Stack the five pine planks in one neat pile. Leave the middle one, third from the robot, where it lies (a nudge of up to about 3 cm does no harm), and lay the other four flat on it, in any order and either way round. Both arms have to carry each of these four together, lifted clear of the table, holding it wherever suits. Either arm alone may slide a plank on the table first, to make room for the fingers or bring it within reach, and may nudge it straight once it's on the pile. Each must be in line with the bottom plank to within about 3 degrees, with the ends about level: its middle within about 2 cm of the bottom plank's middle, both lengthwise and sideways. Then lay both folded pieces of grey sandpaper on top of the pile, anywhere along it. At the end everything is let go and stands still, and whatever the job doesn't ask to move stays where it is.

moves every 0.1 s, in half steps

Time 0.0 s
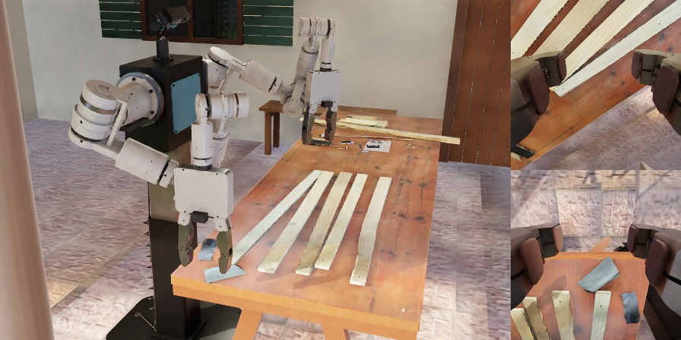C520 R467695590499600497407500538101e464649640 L566667792494600499414494450102e548625829

R516502503504514500500 L508506504503492497500
R532502501508528499500 L517510511507482491500
R563504504517552500500 L529520521515466482500e501496536
R588506508525576499500e529448474 L538530529519454476500e501494542
R598506511528580500500e527450462 L543534535522448473500
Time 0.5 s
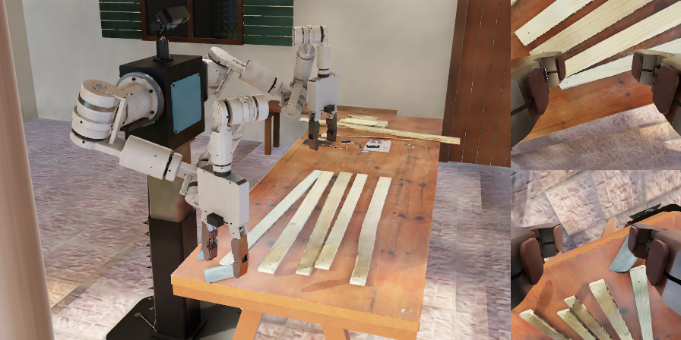C520 R483696592500599512435491575101e469641638 L573673796507599510433512427102e548626833

R599506508528584500500 L544536533523446470500
R595508516530580506500 L546536532523446470500e501506491
R588506525532578512500 L543536531524446472500e503500486
R578508533537576518500e499500422 L544534533524446472500
R568512534541574525500e491506412 L547534534524444472500
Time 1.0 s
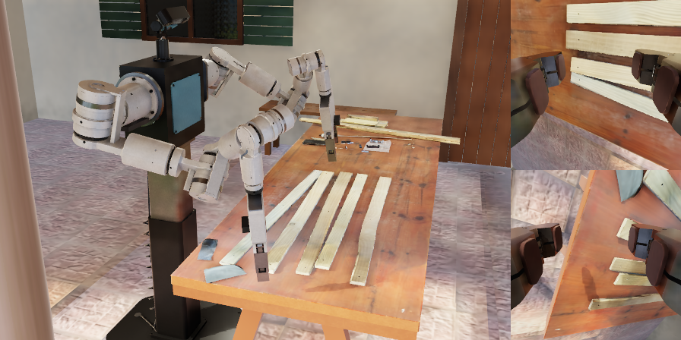C520 R508698600507592539507461592101e473631626 L586683805521590539487542410102e547630828

R564514530542576527500 L546538538521448469500
R564514536544576526500 L546538545519454465500
R566512533542574527500 L550540560514460458493
R565512531543572529500 L554544570510466452493
R566516529548566531480 L551548575510468447500e463578527
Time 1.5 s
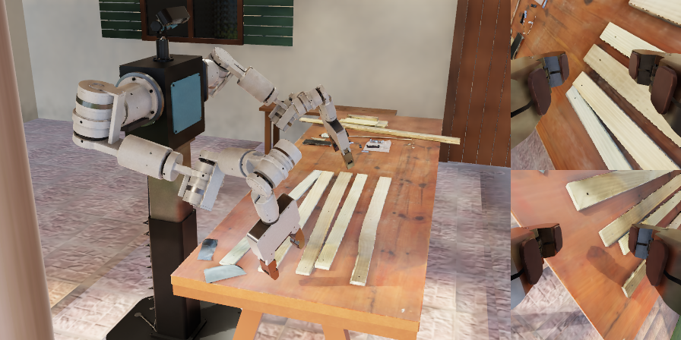C520 R524702609519577562567444549101e471631614 L598694816530575559536548420097e544638826

R565518525550562533480 L552546577510468445500e455586517
R563520521554560536483 L551548579510468445494
R563522519557560539483 L547552576510468447492
R563524519558560541484e475512450 L550550577510468447500
R562524518558560541478e481518471 L553546579510468447500e455562470
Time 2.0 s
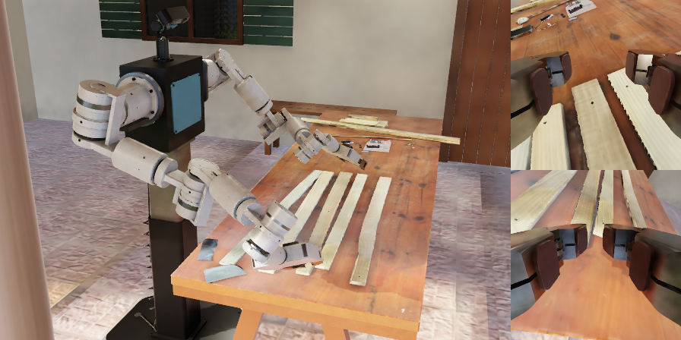C520 R543709618539547579592474470034e465633599 L615708838544546577581517443087e534656829

R562520518550552533488 L545538571508474459496e457554465
R558522517545546528491 L535536566506480470494
R540518509528530517500 L524522542503490486506
R522514502511512507500e500496496 L514506527503496497500
R511506496504506505500e502488489 L509498512e489510493
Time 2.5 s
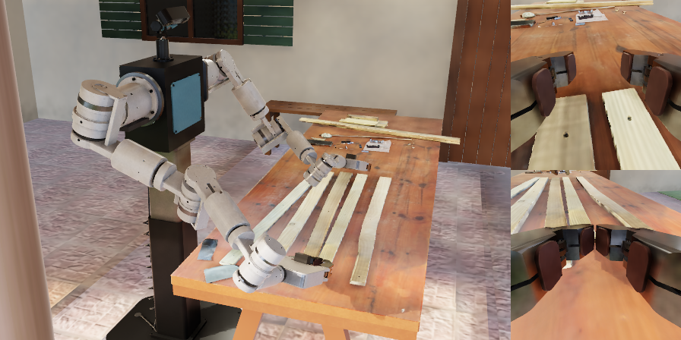C520 R554714623553535577582502443018e464638600 L622716849543535583588504453078e528663823

R505498492 L503494508500498500506e489512493
R500500489 L500498504
R498500490 L501496502
R500500489 L501494502501500497505
R500502489 L501494504
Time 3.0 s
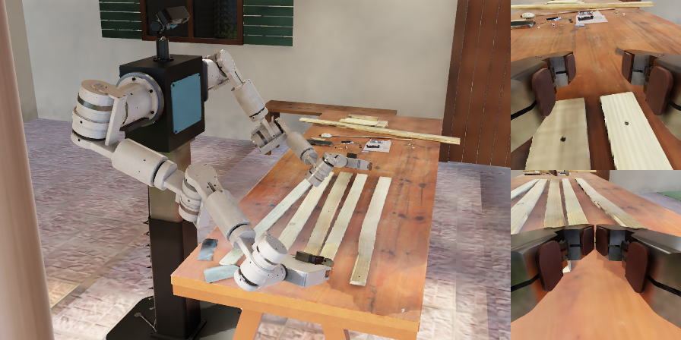C520 R555714623553535577582503443018e464637600 L622716849542535583589503454077e527664822

R500502494 L501498502
L501498502500500500506
hold
hold
hold
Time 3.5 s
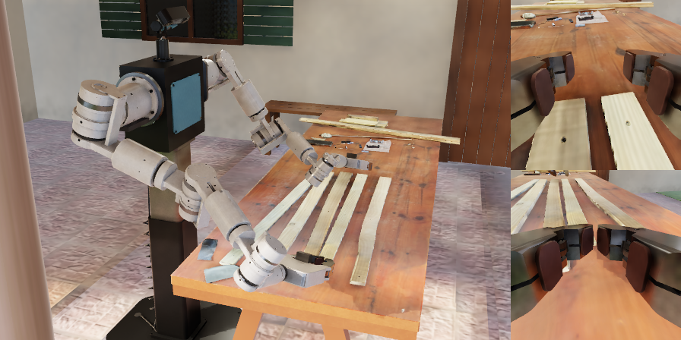C520 R555714623553535577582503442019e464637600 L622716850542535584589503454079e527664823

hold
hold
hold
hold
hold
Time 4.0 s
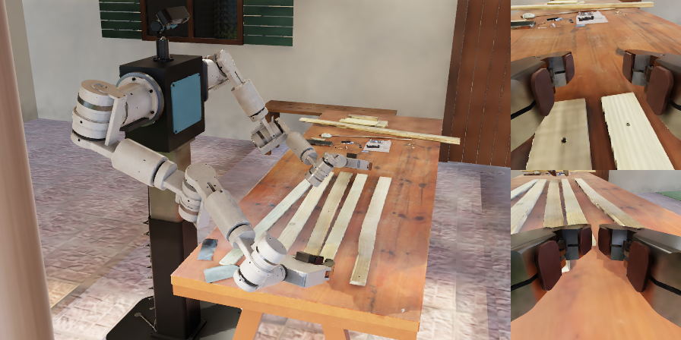C520 R555714623553535577582503442021e464637600 L622715850542535584589503454081e527664823

hold
hold
hold
hold
hold
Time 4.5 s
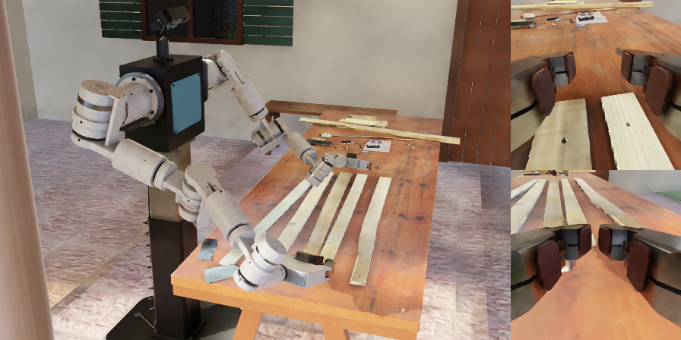C520 R555714623553535577582503442022e464637600 L622715850542535584589503454079e527664823

L500500500500500500505
hold
hold
L500500500500500500505
hold
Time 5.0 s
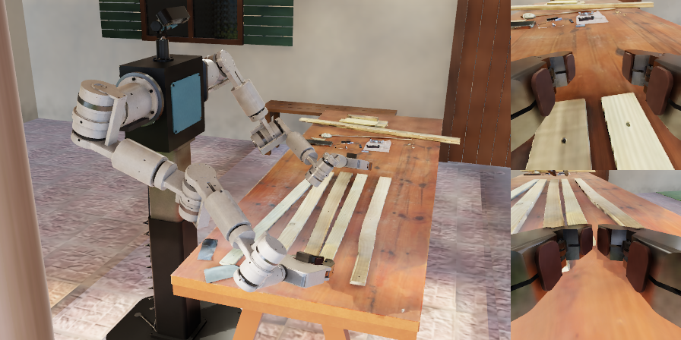C520 R555714623553535577582503442021e464637600 L622715850542535584589503454077e527664823

hold
L500500500500500500506
hold
hold
L500500500500500500505
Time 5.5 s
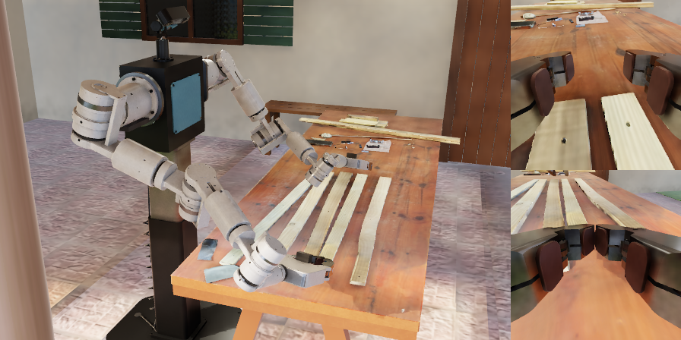C520 R555714622553535577582503442019e464637600 L622715850542535584589503454080e527664823

hold
hold
L500500500500500500505
hold
hold
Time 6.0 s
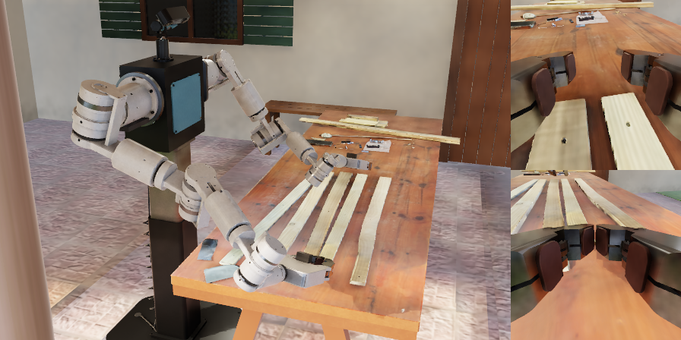C520 R555714622553535577582503442018e464637600 L622715850542535584589503454078e527664823

L500500500500500500506
hold
hold
hold
hold
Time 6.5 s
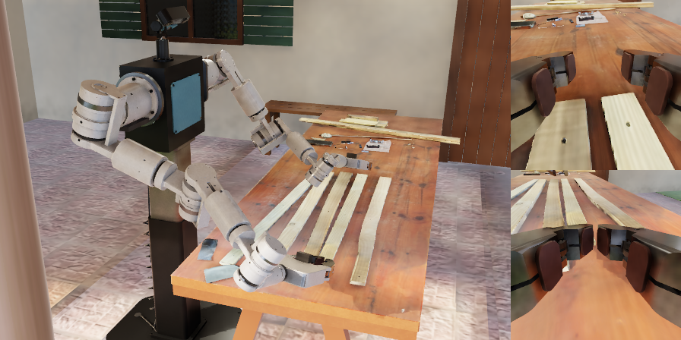C520 R555714622553535577582503442019e464637600 L622715850542535584589503454078e527664823

hold
hold
hold
hold
hold
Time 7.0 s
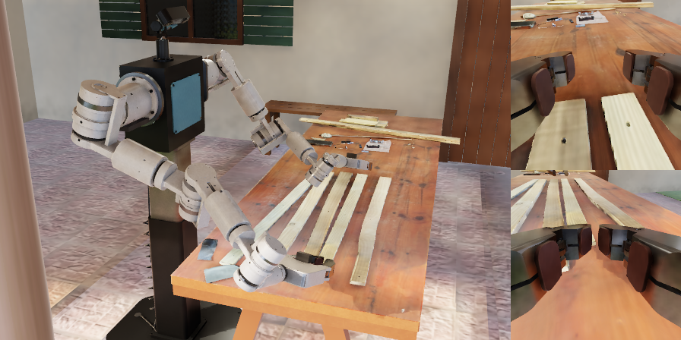C520 R555714622553535577582503442021e464637600 L622715850542535584589503454078e527664823

hold
L500500500500500500505
hold
hold
L500500500500500500505
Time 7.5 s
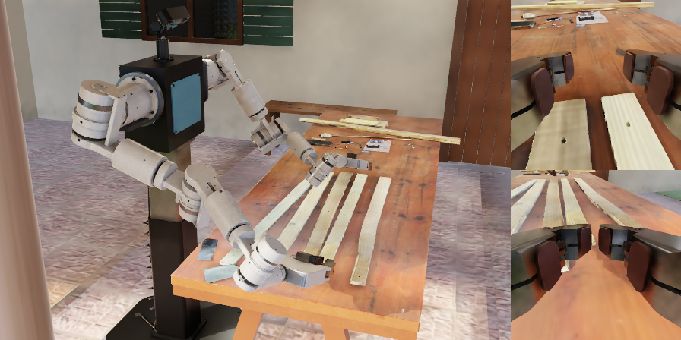C520 R555714622553535577582503442022e464637600 L622715850542535584589503454080e527664823

hold
hold
L500500500500500500506
hold
hold
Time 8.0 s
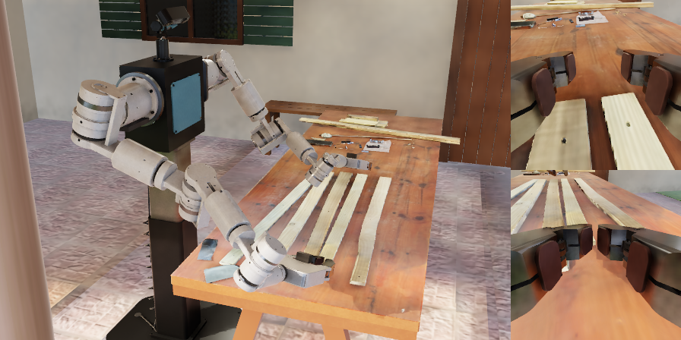C520 R555714622553535577582503442021e464637600 L622715850542535584589503454079e527664823

L500500500500500500505
hold
hold
L500500500500500500505
hold
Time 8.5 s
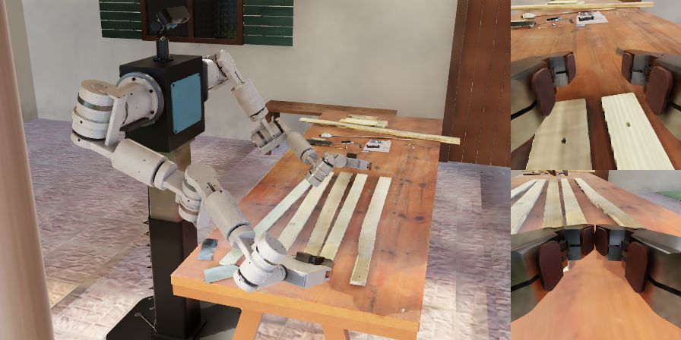C520 R555714622553535577582503442018e464637600 L622715850542535584589503454077e527664823

hold
L500500500500500500506
hold
hold
L500500500500500500505
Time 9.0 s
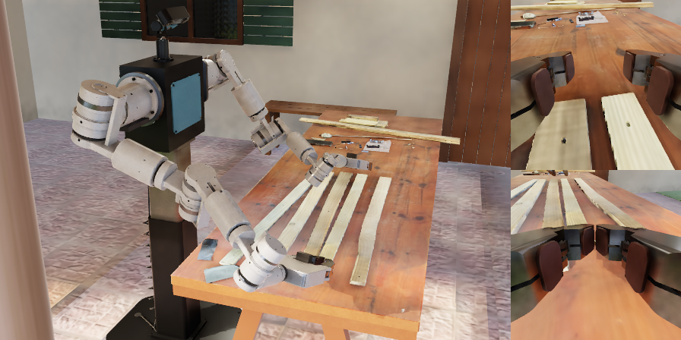C520 R555714622554535577582503442018e464637600 L622715850542535584589503454079e527664823

hold
hold
L500500500500500500505
hold
R499502498
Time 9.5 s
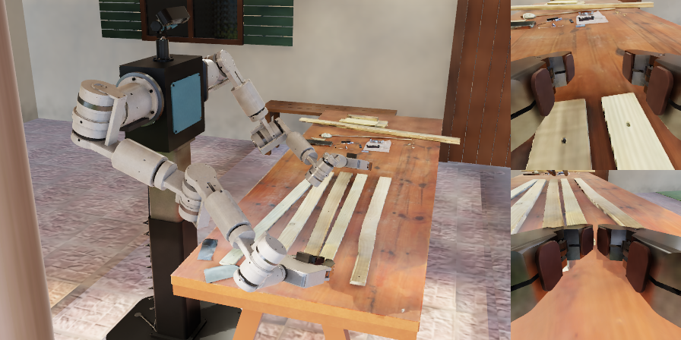C520 R555714622554535577582503442019e464637600 L622715850542535584589503454080e527664823

R498502501
R498504501
R500506500
Re497496486
R499504498e498494488
